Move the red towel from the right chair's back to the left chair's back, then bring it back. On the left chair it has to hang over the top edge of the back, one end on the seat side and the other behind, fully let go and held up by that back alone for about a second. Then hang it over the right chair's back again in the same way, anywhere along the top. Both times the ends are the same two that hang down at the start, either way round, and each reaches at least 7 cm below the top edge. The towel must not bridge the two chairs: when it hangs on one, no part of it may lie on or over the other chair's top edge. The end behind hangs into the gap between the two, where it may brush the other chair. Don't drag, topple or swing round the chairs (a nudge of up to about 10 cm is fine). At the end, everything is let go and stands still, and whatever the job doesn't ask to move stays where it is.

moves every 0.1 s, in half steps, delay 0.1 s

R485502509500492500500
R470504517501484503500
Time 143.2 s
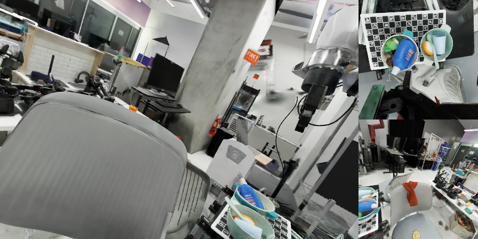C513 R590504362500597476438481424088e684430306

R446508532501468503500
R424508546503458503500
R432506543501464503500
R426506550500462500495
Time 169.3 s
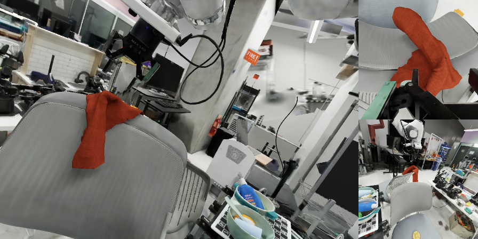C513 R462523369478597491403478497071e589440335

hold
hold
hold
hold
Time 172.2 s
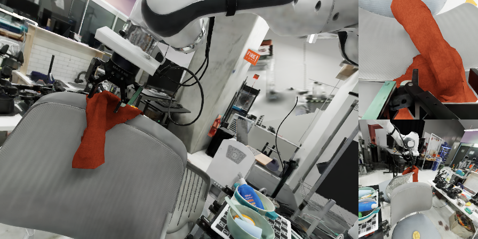C513 R459542368482598501402483490071e582448333

R494502504
hold
hold
R504498495
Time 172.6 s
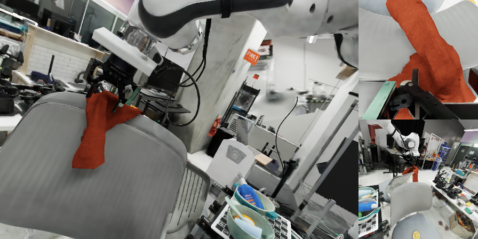C513 R457543369482598501402482490071e581450333

R506498496
R508498497
R508498497
R505498498
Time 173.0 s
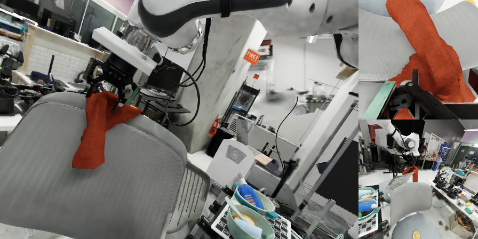C513 R458543369482598501402482491071e581450333

R505498498
R503498499
R503498499
R503498499500498500460
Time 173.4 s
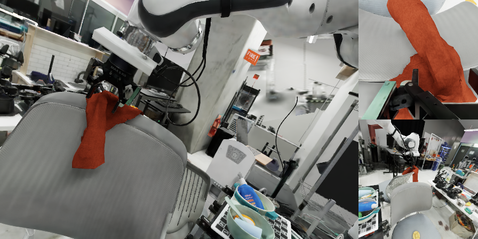C513 R458543368482598501402483491071e581450333

R503498499500498500460
R503498499500498500460
R503498499500498500460
R503498499502498501460
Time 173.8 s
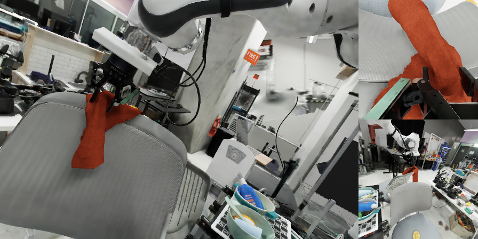C513 R458543368482598501402482491041e581450333

R504502500500498500463
R507510503501500498471
R505510503501500498476
R505510503503500499476
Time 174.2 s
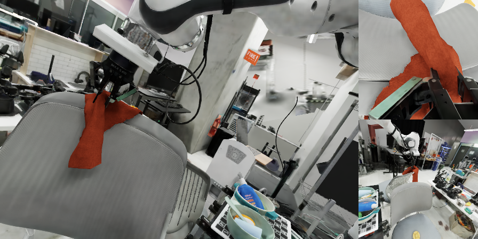C513 R458542368482598500402482490024e581449333

R505508504503500499476
R503508503
R503508503
R503508503
R503506503
R503506503
R503506503
R503506503
R501504503
R501504503
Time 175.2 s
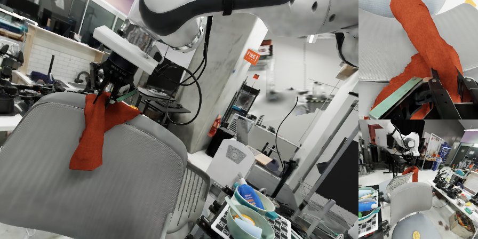C513 R458542368482598501402482489023e581449333

R501504503
R501504503
R501502503
R501502503
R501502503
R501502503
R501502503
R501502503
R501494503486500498490
R501484503472496498490
R499468513464492497490
R497450521460486495490
R492414518470486497490
R483382514482488501490
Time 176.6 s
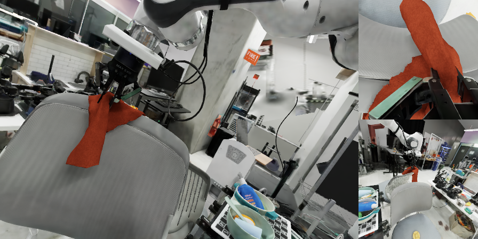C513 R461540369485598488402484490023e581450338

R475352506491492505490
R473332496494494508490
R478318490494496508490
R483358488495498506490
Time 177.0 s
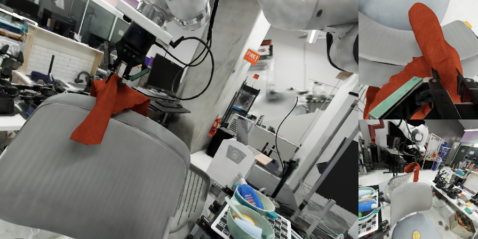C513 R460525372486597483402483487023e582450342

R488356492497500507490
R493350497497498507490
R496332498497496507490
R515342511497482507490
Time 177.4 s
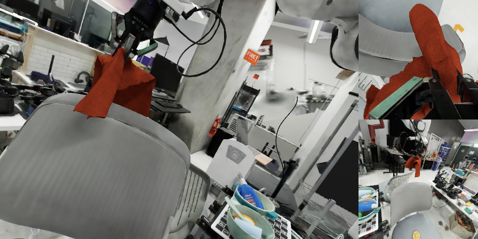C513 R459507371483597482403481485023e583448343

R531360523497468507490
R545400532495456506490
R552430535496448505490
R554452531494444504490
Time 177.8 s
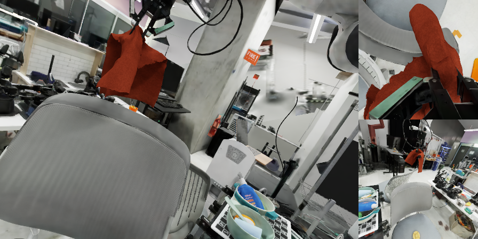C513 R465491376485597480406480472023e584448347

R554460527494442504490
R555464525496442505490
R554466527497442505490
R556466528497442505490
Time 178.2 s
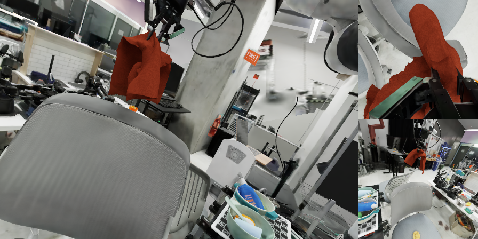C513 R474490382493596475417480448023e585449352

R559464529498442504490
R561462530498442504490
R561460530500442504490
R558462531500442504490
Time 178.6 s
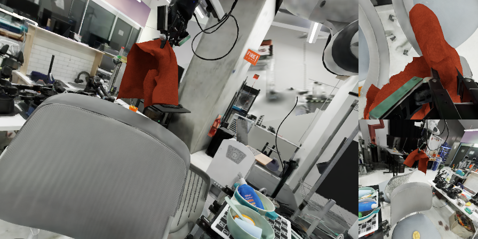C513 R483491387501596473434480427023e587449355

R558462531500442504490
R558460531500442504490
R557460533500444504490
R556460532497444505490
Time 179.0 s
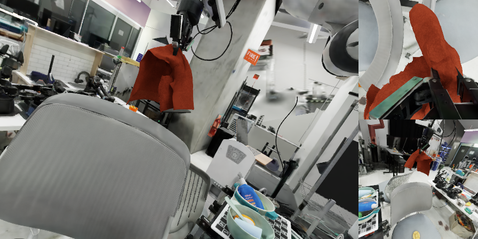C513 R492491393509596475457481412023e588449357

R553460533497444505490
R549462533497442505490
R546462534500442504490
R540462532500442504490
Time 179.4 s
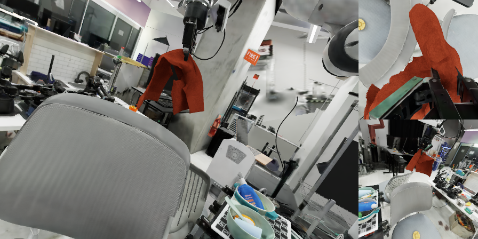C513 R501491400516596477482480404023e589448358

R536464532500444504490
R531464532499444506490
R527464532499446506490
R519464520499460506490
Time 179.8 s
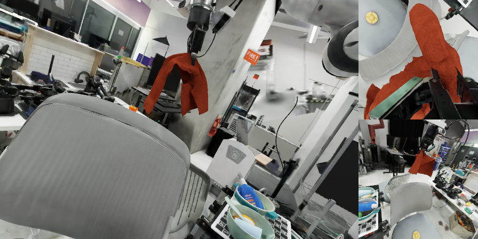C513 R506491405522596483510481402023e589448359

R514466517497460505490
R511466514497460505490
R509466513499464506490
R503470512499462506490
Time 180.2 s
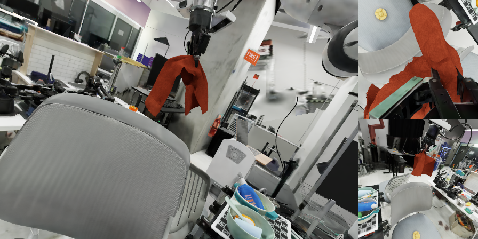C513 R508491409525596487529480406023e589448359

R499472513499458506490e504500506
R495472511499464506490
R494474513499460506490
R495476515500454509490
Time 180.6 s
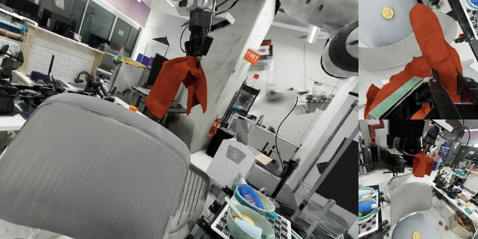C513 R510491411528596492545479413023e589448359

R493476515500464509490e513482495
R492476507500478509490
R493472501500488509490
R493470501500494509490
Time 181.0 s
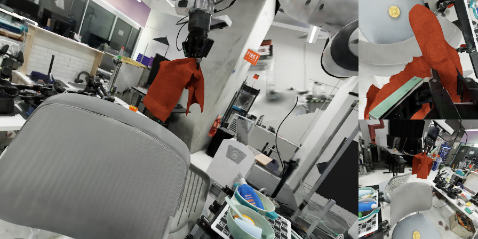C513 R510492413529596495558479421023e589448359

R492468498500496509490
R492468498502496510490
R494472499500496509490
R497480501499498506490
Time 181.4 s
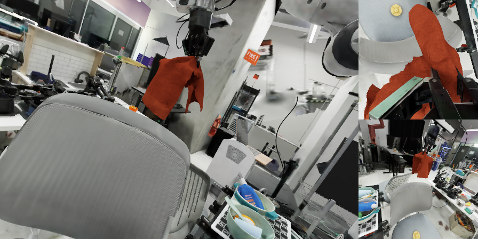C513 R509490412527596496560480422023e590447359

R501492503
R500504504
R499508502
R497508501
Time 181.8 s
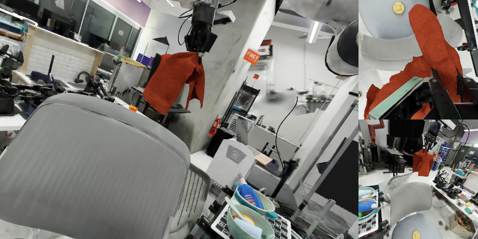C513 R509487413525597496561481423023e591446359

R496506498
R496502500
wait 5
R498518504496496505490
R500534504489492510490
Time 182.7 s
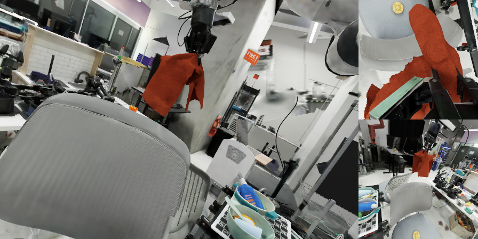C513 R509488413525597496561481423023e591446359

R505562504486492511490
R514580498482492511490
R519584491482494510490
R524586482486496507490
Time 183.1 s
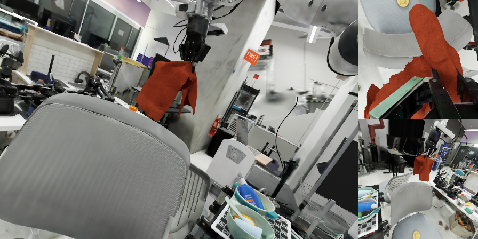C513 R507498416521598494565481426022e593444359

R522586477489498506490
R521586472491498505490
R518588471492498503490
R517588473492500503490
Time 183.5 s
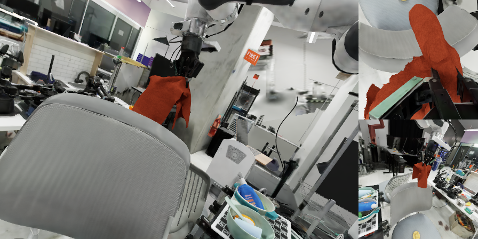C513 R507513417519598491566480428022e595442359

R514588474495500502490
R510588474495498502490
R504588471495496502490
R497588472495496502490
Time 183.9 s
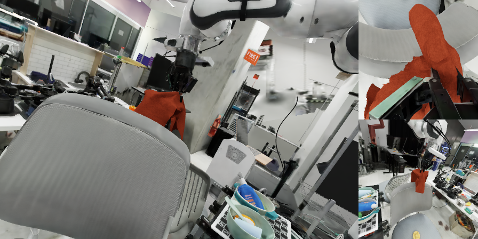C513 R508527415520598491567480429022e595442359

R494592475497494503490
R491596476497494503490
R492592479
R496568480
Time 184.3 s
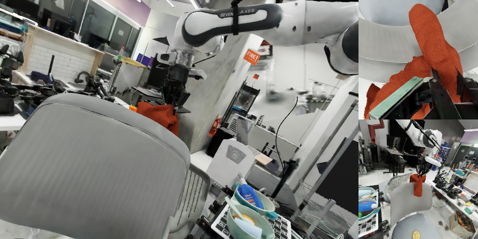C513 R506541413519598491569480431022e593444359

R501556487
R506544492495500502490
R509540495494502504490
R509536495494502504490
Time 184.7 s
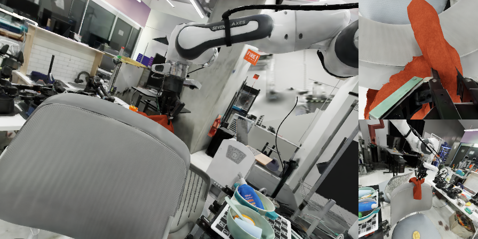C513 R505550412519598490570480432022e591447360

R511532496494504504490
R511528496494504504490
R509524495494502504490
R509522495494502504490
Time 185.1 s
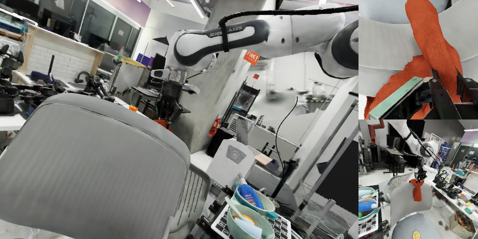C513 R506555412518598490570480431022e591447361

R509520495494502504490
R509520495494502504490
R507516494494502504490
R507510494495502502490
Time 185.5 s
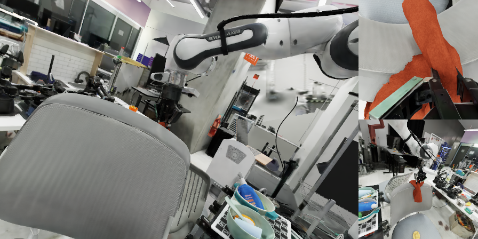C513 R506557412518598489570480432022e590448361

R505506494495502502490
R505504494495502502490
R503502493495502502490
R503504493495502502490
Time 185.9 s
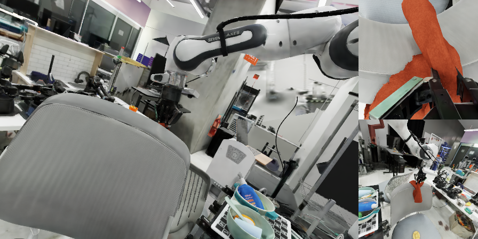C513 R507558412518598489570480431022e590448362

R505502494
R504502495
R504502495
R504502495
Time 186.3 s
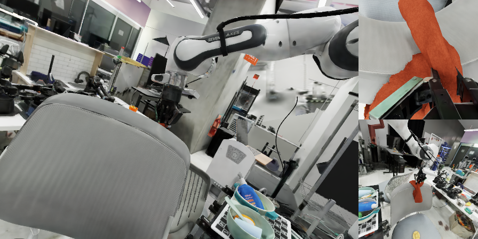C513 R507558412517598487570479431022e591448362

R503500497
R503500497
R503498497
R503498497
R503498497
R503498497
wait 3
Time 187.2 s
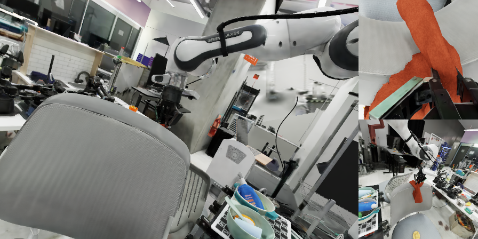C513 R507559412517598486569478431022e591448362

hold
R498498499500500500540
R497498501502500501540
R497498501502500501540
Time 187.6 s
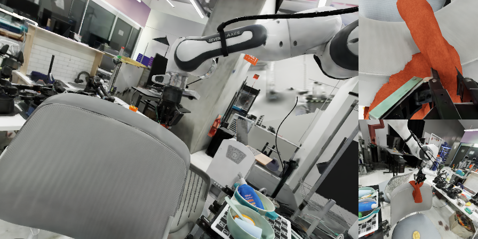C513 R508559411517598486569478431028e591448362

R497498501502500501538
R497498503502500501528
R498498504500500500519
R498498504500502500509
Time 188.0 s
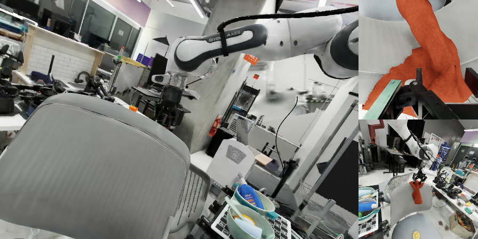C513 R507558411517598486570479432067e591448361

R500498504
R500498504
R500500504
hold
hold
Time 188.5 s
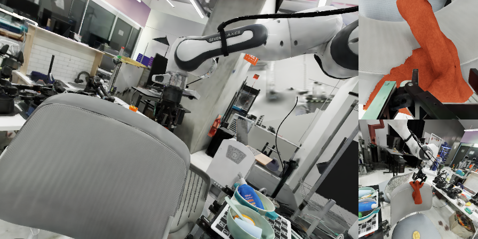C513 R507558411517598486570479431071e591447361

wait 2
R494476504
R490454507
R483412512
R483380514
R482360516
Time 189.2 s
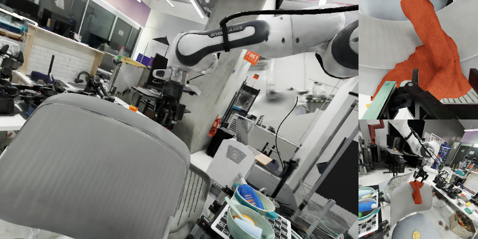C513 R505552413515598487570480431071e592447361

R481354518
R488398512
R494446508
R500488504
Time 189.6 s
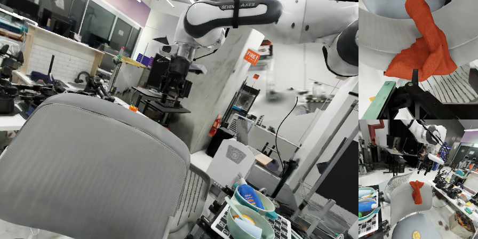C513 R502532415514598487570481432071e593445361

R505508504498502495500
R505510504498502495500
R502508505
R498504504
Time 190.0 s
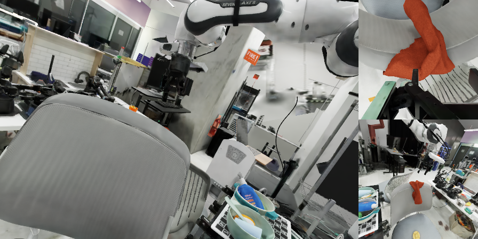C513 R503531415516598486570479431071e593445361

R497500503
R497496501
R498496499
hold
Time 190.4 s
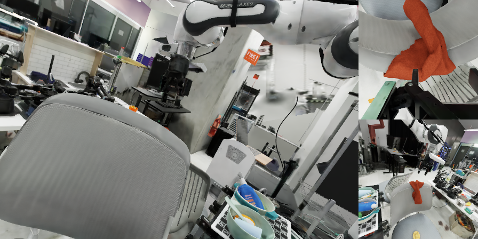C513 R503532415516598486569479431071e592447362

hold
hold
hold
hold
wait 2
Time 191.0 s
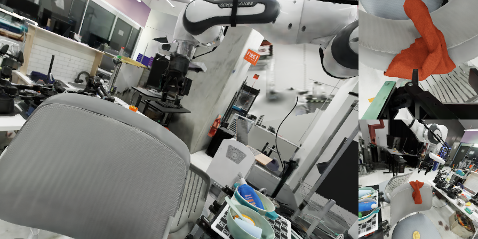C513 R502531415516598486569479431071e592447362

hold
hold
hold
hold
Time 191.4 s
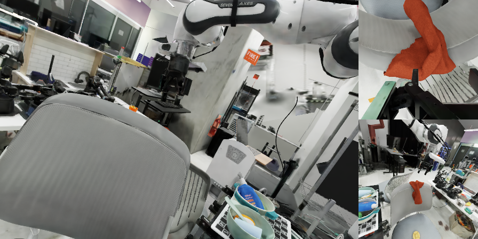C513 R502531415516598486569479431071e592447362

hold
hold
hold
hold
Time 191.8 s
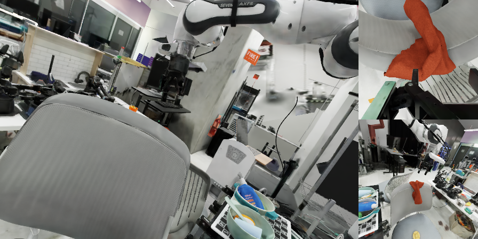C513 R502531415516598486569479431071e592447362

hold
hold
hold
hold
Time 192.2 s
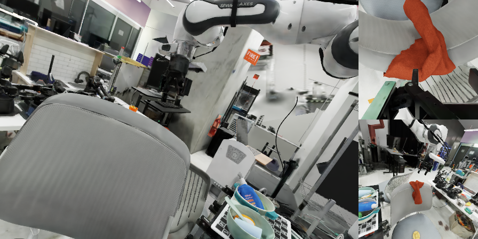C513 R503532415517598486569479431071e592447362

done
